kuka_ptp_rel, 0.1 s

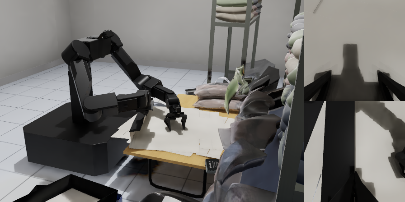R joints -42 33 49 -86 -58 66 67, 381 -98 99, -10 51 -85, 98 22 2, 1. L joints 43 -1 -41 50 24 -28 -45, 560 -57 16, 34 -53 -78, -84 -54 0, 79. Camera 1005 -1658 793, -33 88 -34, 94 35 0

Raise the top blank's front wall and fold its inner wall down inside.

R: PTP_REL {A1 -0.17, A2 0.00, A3 -0.28, A4 -0.13, A5 0.32, A6 0.01, A7 -0.25}
R: GRIP(18.1)
L: GRIP(79.8)
